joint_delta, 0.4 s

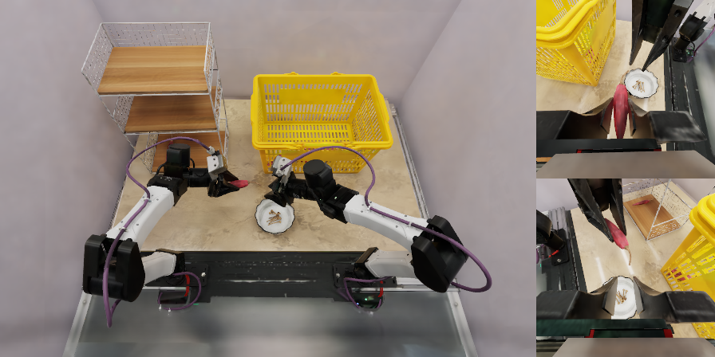R joints 44 72 41 8 -24 -10, 230 7 166, 31 87 -37, 94 -35 -2, 34. L joints -10 68 41 -14 63 36, 251 115 172, 19 -94 -30, -98 -20 3, 28. Camera -162 17 957, 48 -1 -88, 0 -100 1

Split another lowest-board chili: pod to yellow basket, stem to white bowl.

R500503505509505501501 L499498505493507505498
